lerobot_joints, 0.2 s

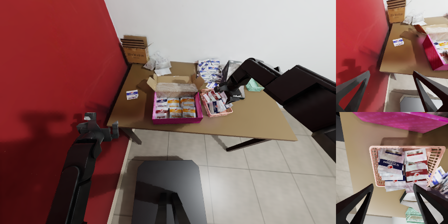R joints -57 35 59 -51 11 81 16, 613 -349 135, 1 0 -100, 99 13 1, 90. L joints -26 -13 10 122 8 0 -39, 416 311 195, 85 11 -52, 4 -99 -15, 99. Torso joints 20. Base. Camera 219 24 637, 50 -2 -87, -2 -100 2
{"right_j1.pos": -57.1, "right_j2.pos": 35.3, "right_j3.pos": 58.5, "right_j4.pos": -50.9, "right_j5.pos": 11.3, "right_j6.pos": 80.9, "right_j7.pos": 15.7, "right_grip.pos": 90, "left_j1.pos": -26.0, "left_j2.pos": -13.2, "left_j3.pos": 10.5, "left_j4.pos": 122.0, "left_j5.pos": 8.1, "left_j6.pos": -0.2, "left_j7.pos": -39.1, "left_grip.pos": 99, "t1.pos": 20.0, "forward.pos": 0.0, "left.pos": 0.0, "turn_left.pos": 0.0}

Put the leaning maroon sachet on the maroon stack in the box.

{"right_j1.pos": -57.1, "right_j2.pos": 35.4, "right_j3.pos": 58.5, "right_j4.pos": -50.9, "right_j5.pos": 11.3, "right_j6.pos": 80.9, "right_j7.pos": 15.6, "right_grip.pos": 89, "left_j1.pos": -25.9, "left_j2.pos": -13.2, "left_j3.pos": 10.5, "left_j4.pos": 122.0, "left_j5.pos": 8.1, "left_j6.pos": -0.2, "left_j7.pos": -39.1, "left_grip.pos": 99, "t1.pos": 20.0, "forward.pos": 9.8, "left.pos": 0.1, "turn_left.pos": 0.2}
